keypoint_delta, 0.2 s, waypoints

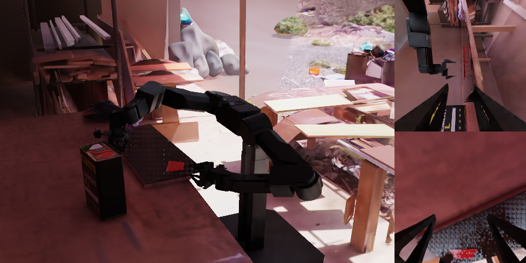R -342 732 1723, -3 100 1, 8 -1 100, 99. L -22 776 1646, -82 0 58, 0 100 0, 45. Base. Camera 808, 0 34 94, 100 0 0

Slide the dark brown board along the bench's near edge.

R500502500500500496500500504 L505496490499502500501494500 B500500500
